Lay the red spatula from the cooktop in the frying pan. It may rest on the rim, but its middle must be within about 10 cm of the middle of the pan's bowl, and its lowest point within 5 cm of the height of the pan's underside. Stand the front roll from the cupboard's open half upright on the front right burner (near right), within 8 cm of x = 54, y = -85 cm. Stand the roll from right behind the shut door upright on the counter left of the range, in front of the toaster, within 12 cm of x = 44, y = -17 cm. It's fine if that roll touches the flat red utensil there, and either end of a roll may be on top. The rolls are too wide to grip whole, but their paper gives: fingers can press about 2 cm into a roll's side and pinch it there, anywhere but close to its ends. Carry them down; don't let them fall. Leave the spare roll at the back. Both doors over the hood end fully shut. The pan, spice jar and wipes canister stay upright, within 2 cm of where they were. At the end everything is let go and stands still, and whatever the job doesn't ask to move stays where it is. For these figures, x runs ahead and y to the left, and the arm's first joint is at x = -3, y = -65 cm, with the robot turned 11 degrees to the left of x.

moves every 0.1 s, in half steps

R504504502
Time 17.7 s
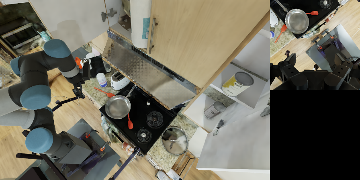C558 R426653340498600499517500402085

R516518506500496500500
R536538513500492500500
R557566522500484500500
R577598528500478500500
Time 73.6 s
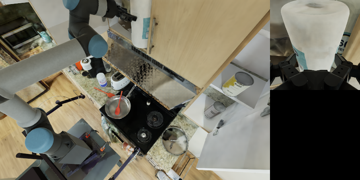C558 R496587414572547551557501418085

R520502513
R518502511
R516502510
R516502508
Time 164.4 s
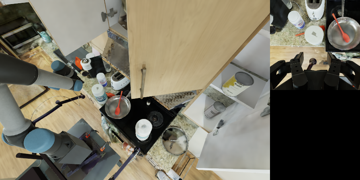C558 R376726414515595528574508434053

R407308519523512473500
R390276505531514471500
R380254488537514473500
R402300485531512479500
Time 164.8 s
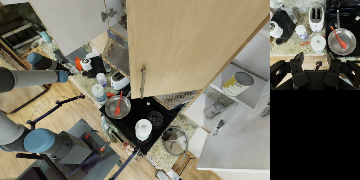C558 R365703415527589536572506431053

R399288471535512481500
R407298461534510485500
R415312457534510487500
R433348462528508491500
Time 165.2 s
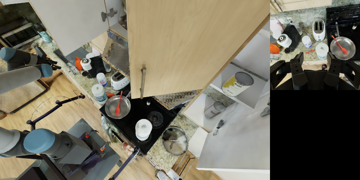C558 R354678412536581546569511428053

R455396473520504495500
R473438483512502496500
R484468492506500498500
R490484498
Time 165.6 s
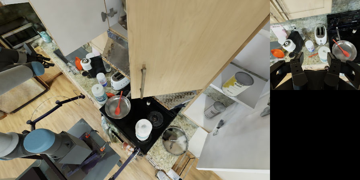C558 R348666408539576552568515428053

R494492500
R496496502
R498496502
R498498502
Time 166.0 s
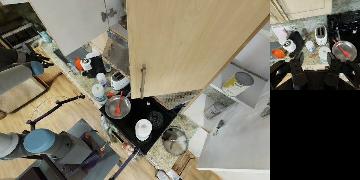C558 R348665408539576552568515428053

hold
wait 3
R508482508502502498500
R527428527506506488500
R559346546511510474500
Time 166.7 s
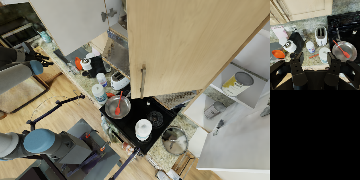C558 R349662409540575553568515428053

R592248559517518459500
R583274549515516462500
R603206537519522455500
R579274521515518466500
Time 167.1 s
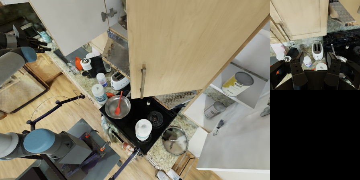C558 R358634416555563554565509424053

R598212501517524459500
R576276494513518468500
R593220471513524460500
R571286472511520470500
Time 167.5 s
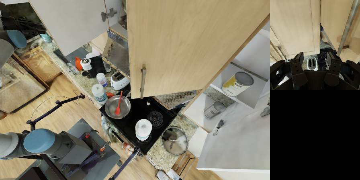C558 R368604416568551553559505419053

R582250451511524466500
R561312458509518474500
R564302444509520474500
R554332446507518478500
